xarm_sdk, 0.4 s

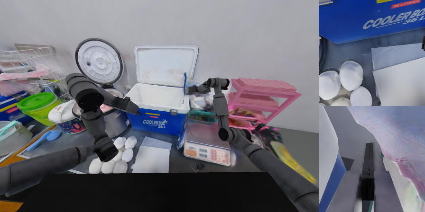R 821 -288 310, 71 1 -70, 2 -100 1, 0. L 524 152 381, 50 -21 -84, -39 -92 0, 92. Base. Camera 139 -2 746, 77 -1 -64, -1 -100 0
right.set_servo_cartesian([821.0, -288.5, 309.6, 179.4, -45.2, 1.6])
right.set_gripper_position(0)
left.set_servo_cartesian([524.3, 152.3, 380.5, 179.8, -33.1, -22.6])
left.set_gripper_position(847)
base.move(0.0, 0.0, 0.0)

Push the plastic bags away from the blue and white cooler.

right.set_servo_cartesian([819.6, -310.5, 311.7, 179.5, -45.3, 1.3])
left.set_servo_cartesian([524.5, 152.4, 380.8, 179.9, -33.1, -22.7])
left.set_gripper_position(850)
base.move(0.0, 0.0, 0.1)
